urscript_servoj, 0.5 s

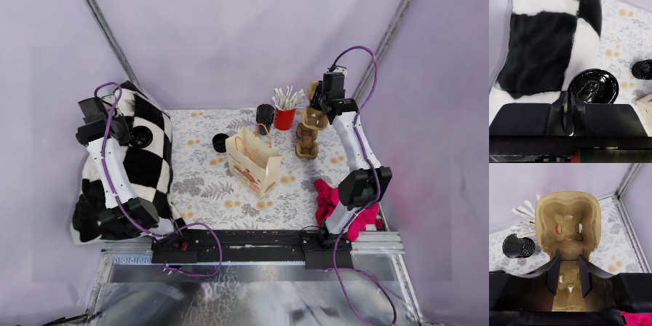R joints 6 99 103 -37 14 17, 487 -282 311, 84 -15 -51, -25 -96 -12, 29. L joints 27 82 97 -61 6 6, 316 457 312, 67 23 -71, 32 -95 0, 7. Camera -184 4 957, 51 2 -86, 1 -100 -2
servoj([0.0990, 1.7301, 1.7971, -0.6424, 0.2467, 0.2952]) # right
rq_move(167) # right
servoj([0.4745, 1.4249, 1.6928, -1.0639, 0.1036, 0.1044]) # left
rq_move(235) # left

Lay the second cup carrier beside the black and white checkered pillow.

servoj([0.3487, 1.9475, 2.3224, -0.8423, 0.0633, 0.0129]) # right
rq_move(255) # right
rq_move(255) # left
